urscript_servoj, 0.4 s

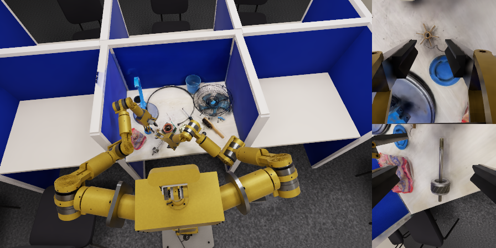R joints -58 103 59 -81 8 83 87, 409 102 88, 32 43 -85, -49 -69 -53, 91. L joints -136 -102 -126 57 21 -93 -52, 542 154 41, 2 -23 -97, -84 52 -14, 40. Camera -176 -34 1444, 46 -3 -89, -10 -100 -2
servoj([-1.0078, 1.7988, 1.0343, -1.4073, 0.1362, 1.4528, 1.5119]) # right
rq_move(0) # right
servoj([-2.3680, -1.7875, -2.2002, 0.9961, 0.3653, -1.6165, -0.9019]) # left
rq_move(142) # left

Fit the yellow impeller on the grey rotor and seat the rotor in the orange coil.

servoj([-2.4325, -1.7891, -2.1094, 0.9369, 0.3978, -1.6301, -0.9859]) # left
rq_move(139) # left
